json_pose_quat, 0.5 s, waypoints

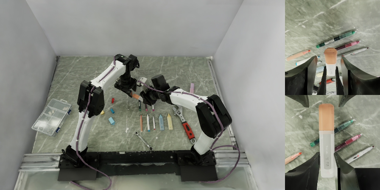R 326 -42 82, 34 61 -71, 87 -49 0, 23. L 365 38 103, 0 -1 -100, 88 -47 0, 42. Camera -179 18 968, 52 -4 -85, -3 -100 3
{"right": {"position": [0.326, -0.042, 0.082], "rotation": [0.192, -0.798, -0.469, -0.327], "gripper": 0.023}, "left": {"position": [0.365, 0.038, 0.103], "rotation": [0.002, 0.857, 0.515, -0.002], "gripper": 0.042}}

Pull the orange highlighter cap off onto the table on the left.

{"right": {"position": [0.325, -0.041, 0.082], "rotation": [0.193, -0.800, -0.464, -0.329], "gripper": 0.000}, "left": {"position": [0.357, 0.017, 0.073], "rotation": [0.007, 0.856, 0.518, -0.008]}}
